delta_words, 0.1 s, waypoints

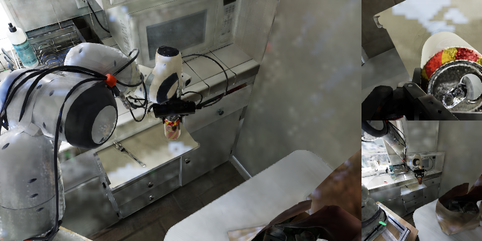R -34 866 703, 0 100 1, -100 0 -9, 66. Camera 880, 0 78 63, 100 0 0

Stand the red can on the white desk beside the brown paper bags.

R right 1 up 21 near 21 tipnear 1 close 1
